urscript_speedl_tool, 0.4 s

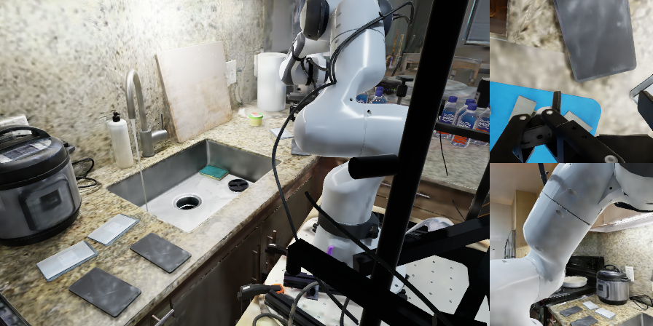R 259 528 1296, -1 100 -1, -92 0 40, 78. Camera 577, 0 47 88, 100 0 0

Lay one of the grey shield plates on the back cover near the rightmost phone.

speedl(in_tool([-0.051, -0.019, -0.009, 0.00, -0.01, 0.65]), a=5)
rq_move(67)
